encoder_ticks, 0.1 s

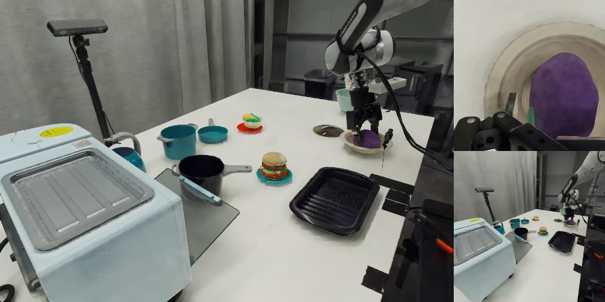R joints -24 40 -25 -101 10 119 -29, 374 -436 40, -31 14 -94, 40 92 1, 88. Camera 294 502 435, 50 -74 -46, -84 -55 -3
1775,2499,1759,900,2166,3405,1716,88

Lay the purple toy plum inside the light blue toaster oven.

1776,2502,1758,902,2165,3404,1719,84
